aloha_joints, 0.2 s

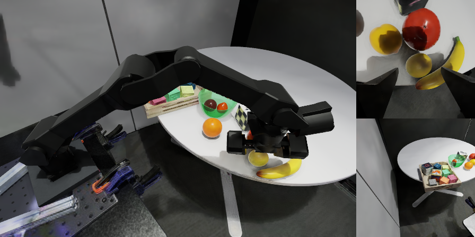R joints -40 147 120 -47 -16 -75, 453 -319 68, 39 4 -92, 57 -80 20, 76. Camera 73 -383 501, 47 53 -70, 75 -66 0
[-0.698, 2.558, 2.099, -0.828, -0.280, -1.310, 0.88]

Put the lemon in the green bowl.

[-0.695, 2.596, 2.113, -0.804, -0.274, -1.302, 0.88]
